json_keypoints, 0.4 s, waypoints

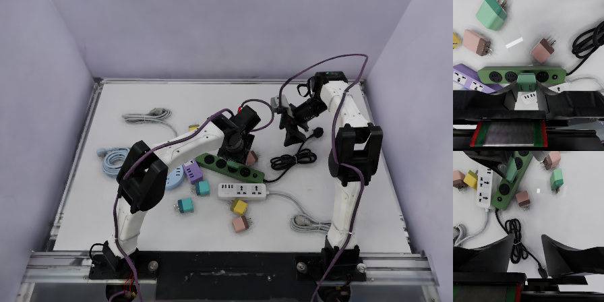R 407 -188 115, -12 69 -71, 99 13 -4, 64. L 332 -22 75, 36 -14 -92, -36 -93 0, 41. Camera -162 -4 934, 52 1 -85, 1 -100 -1
{"right": {"points": [421.1, -270.8, 200.4, 365.4, -193.4, 116.2, 448.7, -182.4, 113.2]}, "left": {"points": [289.3, -4.8, 186.2, 321.1, -50.4, 75.5, 343.2, 6.7, 75.3]}}

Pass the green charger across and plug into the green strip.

{"right": {"points": [420.6, -270.2, 201.0, 365.0, -192.4, 117.1, 448.5, -181.6, 114.1]}, "left": {"points": [285.5, -2.5, 162.6, 319.3, -23.7, 48.9, 326.5, -5.0, 49.4]}}
